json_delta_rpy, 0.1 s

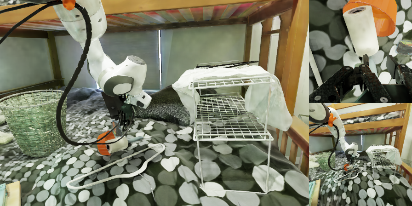R 529 298 138, -5 44 -89, 9 89 44, 35. Camera 221 -488 492, 50 82 -29, 84 -54 -5

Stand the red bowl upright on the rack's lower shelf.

{"arm": {"position": {"x": -1.9, "y": 1.4, "z": -0.3}, "rotation": {"roll": 0.7, "pitch": 0.1, "yaw": -0.1}}}
